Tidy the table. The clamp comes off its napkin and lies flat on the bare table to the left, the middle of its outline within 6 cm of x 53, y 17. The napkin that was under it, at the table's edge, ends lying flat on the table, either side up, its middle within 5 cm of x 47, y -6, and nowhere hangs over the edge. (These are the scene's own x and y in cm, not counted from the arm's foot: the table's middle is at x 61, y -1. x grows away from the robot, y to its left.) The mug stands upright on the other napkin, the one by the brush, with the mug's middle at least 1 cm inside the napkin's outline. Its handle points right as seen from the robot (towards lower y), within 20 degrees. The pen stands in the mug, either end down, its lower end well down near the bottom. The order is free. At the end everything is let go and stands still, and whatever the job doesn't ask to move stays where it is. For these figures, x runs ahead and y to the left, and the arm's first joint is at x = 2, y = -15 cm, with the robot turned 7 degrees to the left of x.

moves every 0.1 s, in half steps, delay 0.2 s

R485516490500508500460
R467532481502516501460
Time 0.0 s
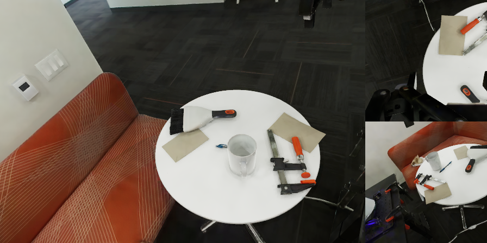C546 R572576394514599501429511431088e646473314

R449550468502524501460
R433562460503530502467
R430568458503534502476
R430568458503536502486
R430568458502536504500
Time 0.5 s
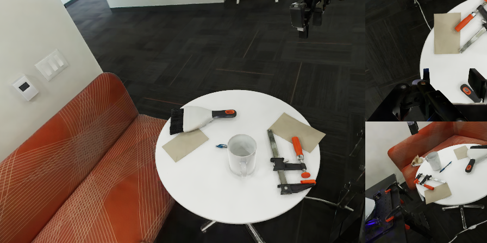C546 R566582390514599500422512438051e642473316

R430568461502536504500
R448550470502526504500
R448548470502528504500
R443550470502530504500
R435556464502534504500
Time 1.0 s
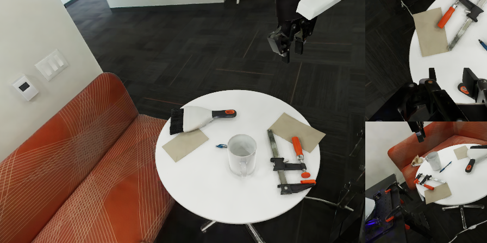C546 R555593383513599499412512454042e634474321

R447544472501526503500
R442548471502528501500
R435550471501530503500
R427556466502534504500
R441544473501526503500
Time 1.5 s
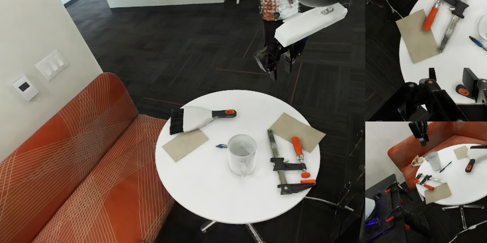C546 R547602377512599499406511469042e627476324

R440548472502526501500
R435550471502530501500
R428556467502534504500
R440546475501526503500
R440550472502526501500
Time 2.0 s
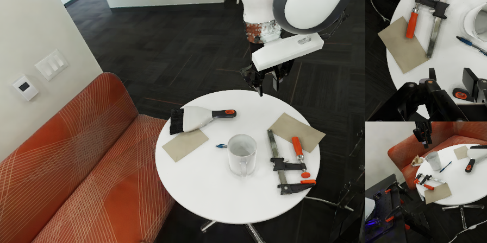C546 R537611371511599498402511485042e618479328

R437552472502530501500
R428558467503534502500
R441546473503526502500
R438550473503526502500
R436552474503528502500
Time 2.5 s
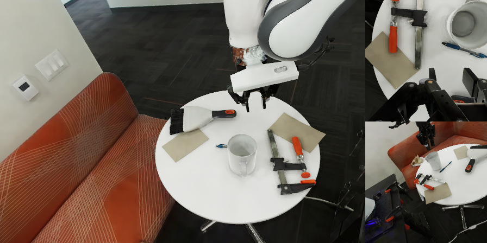C546 R527620365510599497401510502042e609484330

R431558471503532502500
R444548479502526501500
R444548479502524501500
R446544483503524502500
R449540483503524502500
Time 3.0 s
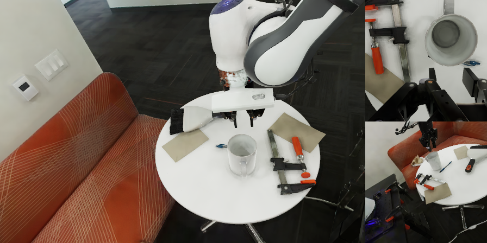C546 R518629359509600497402509517042e600490332

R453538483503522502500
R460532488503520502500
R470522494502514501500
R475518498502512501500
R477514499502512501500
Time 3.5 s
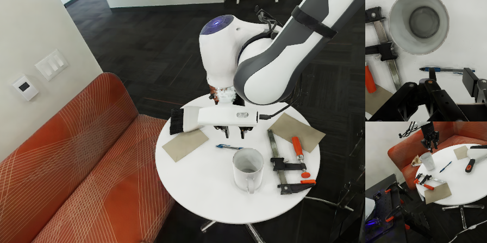C546 R511636355507600496404508528042e594495332

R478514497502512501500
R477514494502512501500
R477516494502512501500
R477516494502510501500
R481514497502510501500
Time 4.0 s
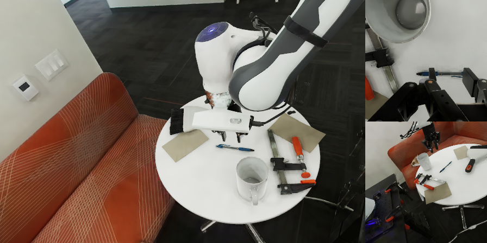C546 R508639354507600497406508533042e591497332

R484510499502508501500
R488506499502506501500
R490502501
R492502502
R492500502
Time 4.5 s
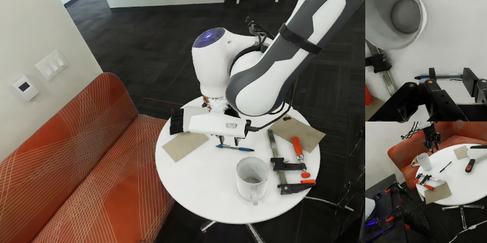C546 R507640353507600497407508535042e589499332

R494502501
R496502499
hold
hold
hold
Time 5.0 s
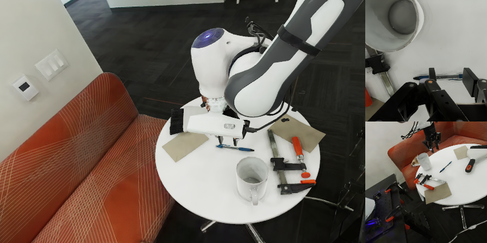C546 R506640353507600497407507537042e589499331

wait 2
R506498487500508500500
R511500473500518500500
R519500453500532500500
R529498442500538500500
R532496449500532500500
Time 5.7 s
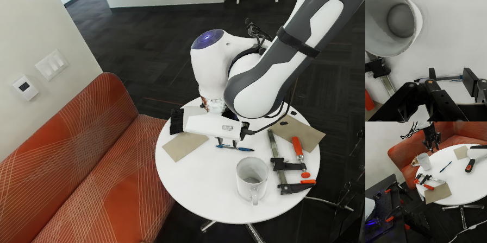C546 R505641352507600497410507542042e589499331

R534490456500530500500
R534484463500526500500
R535482468502524501500
R534482470502522501500
R532482473502518501500
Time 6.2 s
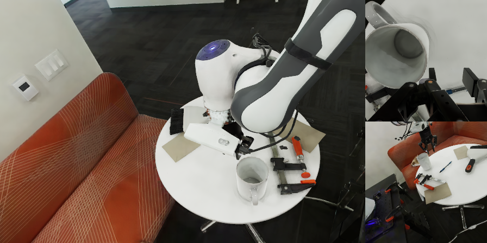C546 R507643343506600495420508560042e588498327

R531484475500516500500
R530484477500514500500
R529484478500514500500
R528484480500512500500
R526484483500508500500
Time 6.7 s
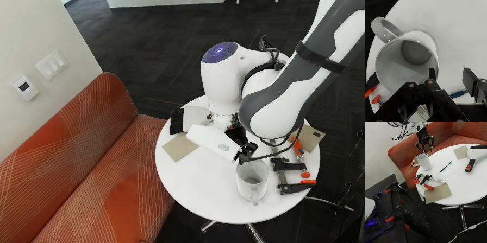C546 R509642339505600495427507568042e589497325

R522484488
R521484494
R519484496
R519486496
R519486496
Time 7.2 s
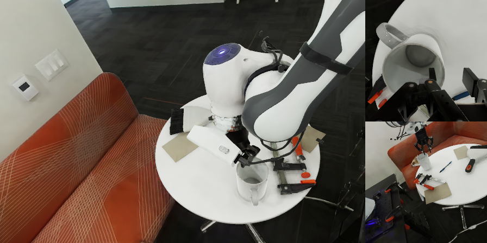C546 R510642337505600494430507571042e590496324

R518486495
R512488496
R507492497
hold
hold
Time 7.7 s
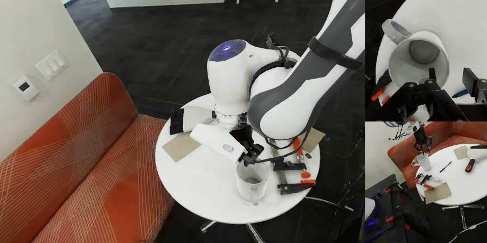C546 R512640337505600495430507571042e592494323

R497506501
R496506502
R494506501
R494504501
R494504501
R494504501
R494504501
R494504501
R488516499
R479528498
R479540498
R484548499
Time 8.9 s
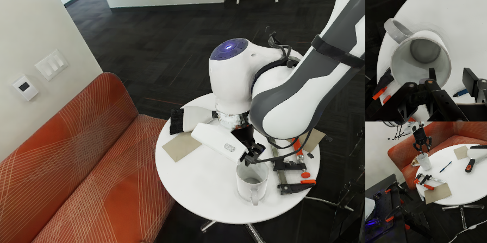C546 R512640337505600495430507571042e592494323

R494552498
R501550498
R501534498
R498518499
R494506498
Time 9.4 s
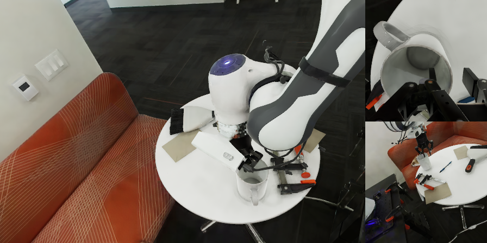C546 R512649336505600495430507571042e588498324

R494498498
R496498499500500500460
R498500499500500500460
R503500499501500498460
R503502499501500498471
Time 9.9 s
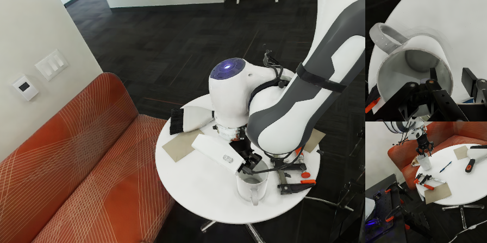C546 R511650336504600495430507571034e586500324

R503502499501500498480
R503500499501500498490
R503500502501500498493
R503500502501500498493
R503500502500500500493
